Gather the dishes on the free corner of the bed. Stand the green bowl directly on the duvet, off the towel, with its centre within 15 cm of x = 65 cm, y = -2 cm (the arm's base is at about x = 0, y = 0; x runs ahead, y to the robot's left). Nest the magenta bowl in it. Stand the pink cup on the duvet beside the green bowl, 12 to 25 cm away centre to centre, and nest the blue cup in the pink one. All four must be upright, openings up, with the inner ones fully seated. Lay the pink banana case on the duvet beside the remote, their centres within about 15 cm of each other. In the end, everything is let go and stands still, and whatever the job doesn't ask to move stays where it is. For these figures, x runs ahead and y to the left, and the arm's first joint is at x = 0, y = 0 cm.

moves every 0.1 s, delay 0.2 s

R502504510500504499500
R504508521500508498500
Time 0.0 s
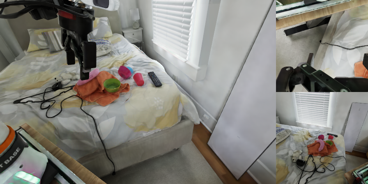C536 R453544334468595497436481574089e383446265

R507517542500517497500
R509524560500524496500
R511529571500528495500
R513532575499529496500
R513533575499530496500
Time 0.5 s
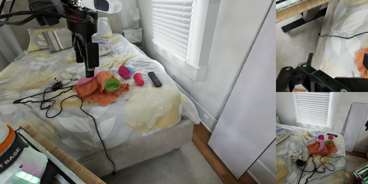C536 R455547345472596504448482583089e386444269

R514533575499531496500
R516531577499531496500
R517530579500531496500
R517530580500531496500
R517531581500531496500
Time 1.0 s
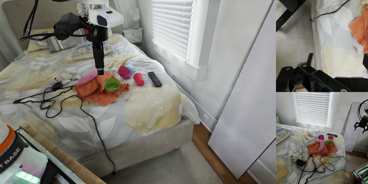C536 R459559371484598513481484597089e397439285

R517532581500531497500
R517532582501531497500
R519533582500531496500
R520534581500531495500
R520535582500531495500
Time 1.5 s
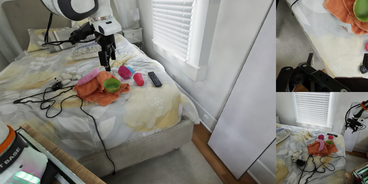C536 R463568398496598518518483597089e409440306

R519535582501531495500
R520535583501531495500
R522535583501531494500
R524535583500531494500
R524535583500530493500
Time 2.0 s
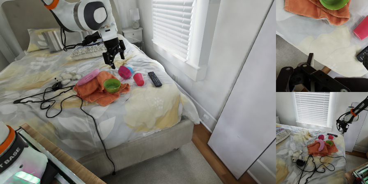C536 R467579424510598517552480583089e420448328

R524535582499530493500
R525534582499531492500
R525535579498531491500
R526536577498530491500
R526540567499528491500
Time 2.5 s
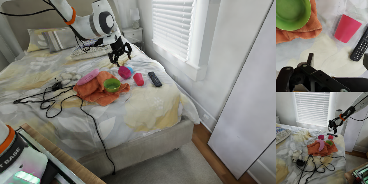C536 R471590451521597512578476557089e421465351

R526543558499527492500
R523542543499523493500
R520540533500520494500e493577531
R515530524500515496500e491561522
R510521518500511497500
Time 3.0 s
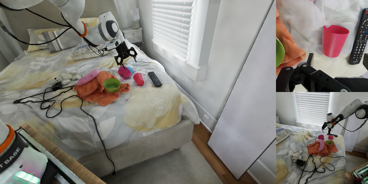C536 R478604469532595502591469529089e419488368

R504510515500506498500
R502503511500504499500
R502499508
R502498505
R501498504
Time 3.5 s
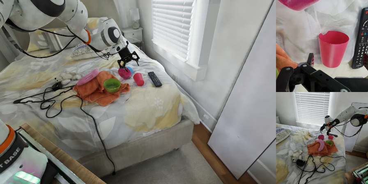C536 R481611473535594499592466520089e417501373

R500499503
R500500503
R500501503
R500501502
hold
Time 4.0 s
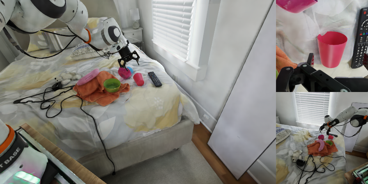C536 R481611474535594498592466519089e417503373

hold
hold
hold
hold
hold
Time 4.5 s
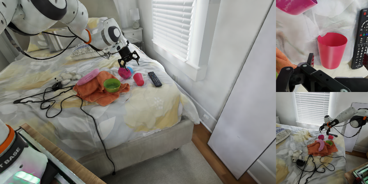C536 R481611474535594498592466518089e418504373

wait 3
R502505498
R503511497
R508523495
R512535494
R516542496e503534504
R519545502e504543504
R519542507503497499500
R517539511503496498500
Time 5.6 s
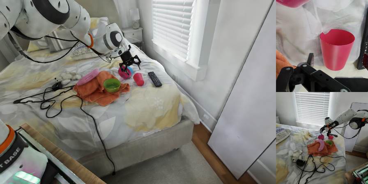C536 R483620470533594495593468517089e418509374

R514531512503496498500
R513524512503496499500
R512516511503497499500
R511510510503497499500
R509506509503497500500
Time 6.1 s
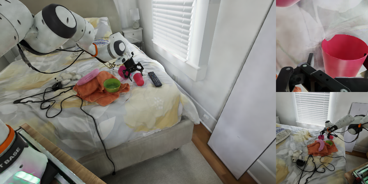C536 R487632470534594495593467517089e420521374

R508503507503498500500e501512499
R507502506502498500500e500510499
R507502505502497499500
R504502505501497499500
R503503503
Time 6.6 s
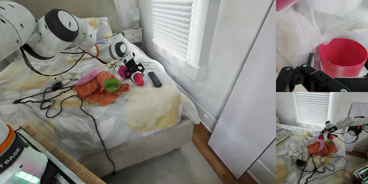C536 R488633472534594497593467517089e421524374

R503501503501499499460
R503500502501499500460
R502499502501500500460
R501499501501500500460
R501499500500500500460
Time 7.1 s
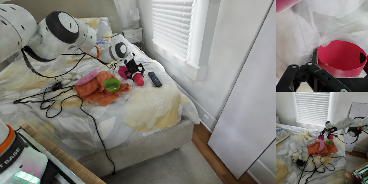C536 R489634472535594498592466519076e421526374

R500500499500500500460
R500500499500500500460
hold
R500493499502499502490
R500487499504498503490
R499478496509496508490
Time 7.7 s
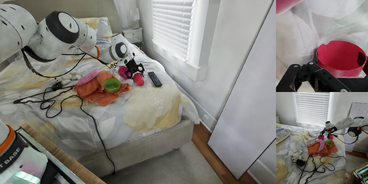C536 R489633473535594499592466519074e421525374

R497469492513494512490
R492469487517491517490
R486470483519489519490
R480475479521487521490
R476479479522486521490
